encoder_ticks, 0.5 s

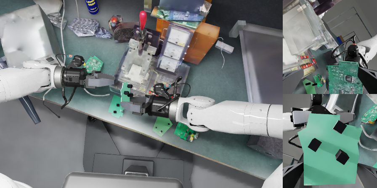R joints -15 -39 -39 -111 115 -10 25, 285 46 179, 15 96 -25, 47 -29 -84, 73. L joints 17 -34 35 -79 -111 7 -67, 363 109 195, 5 -99 -10, -50 -11 86, 89. Camera 112 -17 884, 29 2 -96, 7 -100 0
1881,1606,1600,789,3361,1929,2328,73,2238,1666,2441,1152,787,2125,1284,89

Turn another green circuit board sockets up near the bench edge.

1913,1618,1578,728,3366,1952,2201,60,2213,1683,2425,1159,831,2200,1358,90
